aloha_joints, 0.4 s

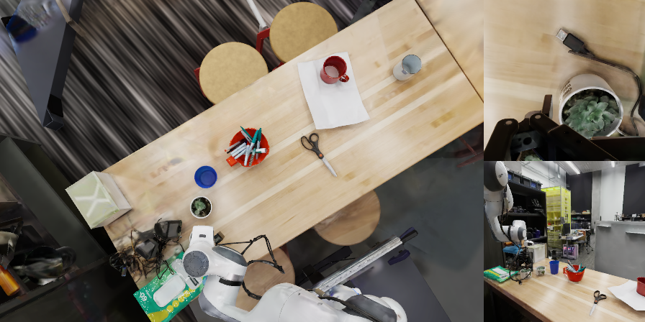R joints 6 10 26 -129 -6 139 28, 456 283 89, -1 0 -100, -14 99 0, 88. Camera 544 82 1439, 7 -5 -100, -55 -83 0
[0.102, 0.166, 0.453, -2.254, -0.111, 2.418, 0.481, 1.00]

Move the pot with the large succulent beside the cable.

[0.109, 0.207, 0.449, -2.241, -0.154, 2.443, 0.492, 1.00]
